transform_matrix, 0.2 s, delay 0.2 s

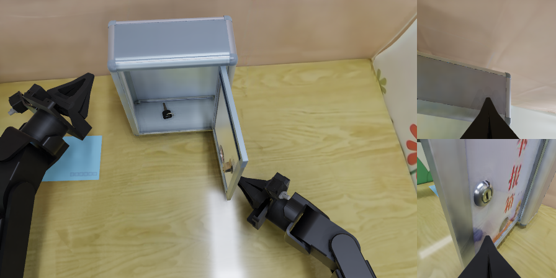R 486 -203 93, 67 72 -19, 73 -68 1, 0. L 638 61 233, 84 -54 0, 15 24 96, 0. Camera 308 -105 764, 37 -6 -93, -6 -100 5
right matrix: 0.121 0.734 0.668 0.486 0.148 -0.679 0.719 -0.203 0.981 0.012 -0.191 0.093; gripper: 0.000
left matrix: 0.523 0.154 0.839 0.638 0.802 0.244 -0.545 0.061 -0.288 0.958 0.004 0.233; gripper: 0.000

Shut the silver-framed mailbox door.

right matrix: 0.120 0.687 0.717 0.499 0.121 -0.727 0.676 -0.134 0.985 0.006 -0.170 0.096
left matrix: 0.523 0.154 0.838 0.638 0.802 0.245 -0.545 0.061 -0.290 0.957 0.004 0.233; gripper: 0.001
